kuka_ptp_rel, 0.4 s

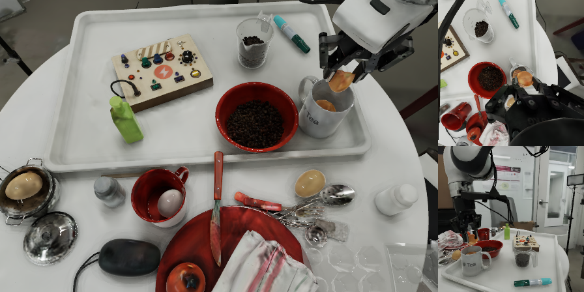R joints 3 52 15 -81 -11 123 24, 661 180 151, -16 1 -99, 8 100 0, 43. Camera 994 -33 546, -45 0 -89, 1 100 0

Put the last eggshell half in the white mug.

PTP_REL {A1 0.25, A2 2.00, A3 -1.00, A4 0.44, A5 1.81, A6 2.29, A7 7.22}
GRIP(3.1)
